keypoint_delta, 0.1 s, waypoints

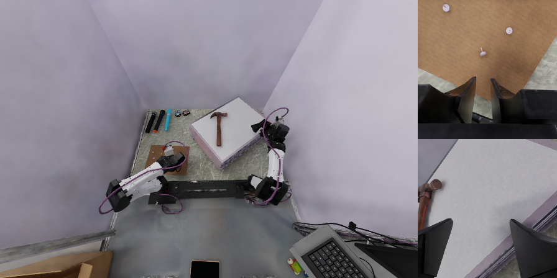R 357 725 520, -18 33 93, 85 52 -2, 87. L -232 902 313, -25 81 54, 92 2 40, 22. Camera 977, 2 86 51, 100 -3 0

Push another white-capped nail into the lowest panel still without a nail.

R500500500500500500500499500 L532515522443473513464480496
